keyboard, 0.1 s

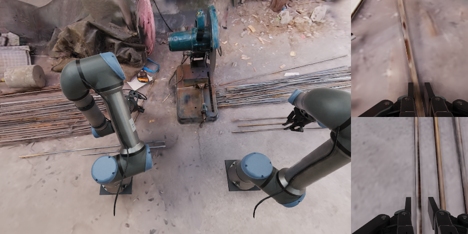R 664 1075 489, -40 92 -1, -2 0 100, 23. L -236 1186 679, 24 87 44, 88 0 -47, 16. Camera 1200, 0 89 46, 100 -1 0

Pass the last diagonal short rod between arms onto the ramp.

L> d1 w2 x1
